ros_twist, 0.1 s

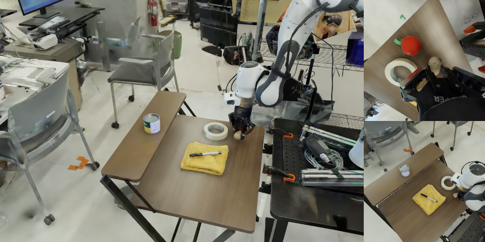R 490 -121 36, 2 1 -100, -83 55 -1, 33. Camera 393 1059 882, 25 -80 -55, -95 -30 0

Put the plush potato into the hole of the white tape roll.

twist: {linear: {x: 0.235, y: -0.066, z: 0.064}, angular: {x: 0.00, y: 0.00, z: 0.00}}
gripper: {position: 0.000}
